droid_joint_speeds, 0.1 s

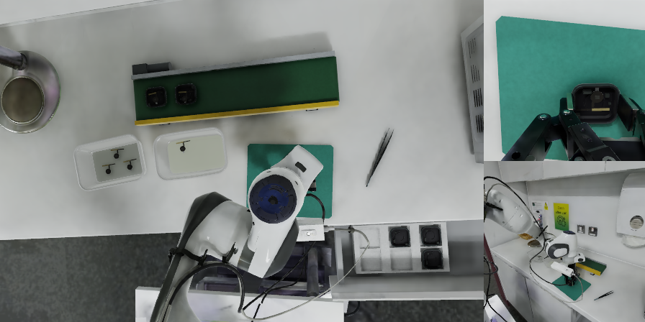R joints 14 5 -32 -133 5 138 -26, 485 -160 17, 0 0 -100, -7 100 0, 50. Camera 549 -210 917, -1 17 -99, 0 -99 -17

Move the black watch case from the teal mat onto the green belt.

[0.01, -0.05, -0.01, 0.01, -0.05, -0.05, 0.03, 0.89]
